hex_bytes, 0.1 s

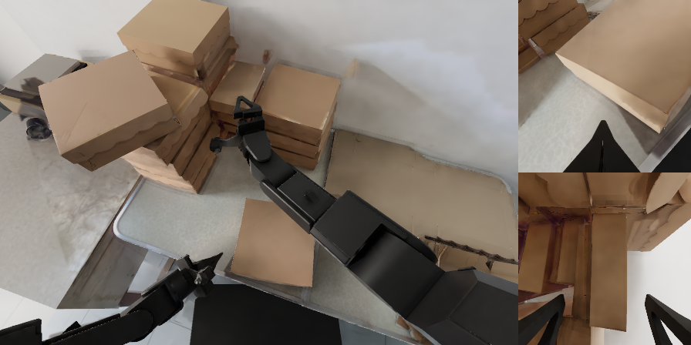R -46 448 448, -31 0 95, 1 -100 0, 78. L -108 635 115, 63 43 65, 52 38 -76, 0. Base. Camera 692, 0 86 50, 100 0 0

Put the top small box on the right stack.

7DF7D481780F7F67F032A800800800800800800FFF800800800
